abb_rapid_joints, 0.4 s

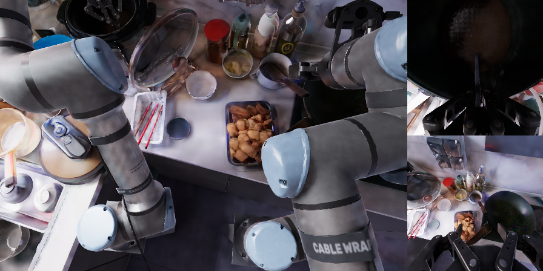R joints -71 -54 -112 -77 81 15, 380 -288 412, 47 -1 -88, 2 -100 2, 88. L joints -68 -128 -47 -120 82 -17, 651 307 251, -34 -28 -90, 64 -77 0, 14. Camera 42 -81 900, 33 7 -94, 9 -99 -4
T_ROB_R: MoveAbsJ [-71.2,-54.3,-112.1,-77.1,80.5,14.9], vmax, fine, tool0;
T_ROB_R: g_MoveTo 87.6;
T_ROB_L: MoveAbsJ [-68.2,-128.3,-46.5,-120.0,82.2,-16.6], vmax, fine, tool0;
T_ROB_L: g_MoveTo 13.8;

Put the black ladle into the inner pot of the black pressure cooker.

T_ROB_L: MoveAbsJ [-68.2,-128.4,-46.5,-120.1,82.2,-16.6], vmax, fine, tool0;
T_ROB_L: g_MoveTo 33.1;
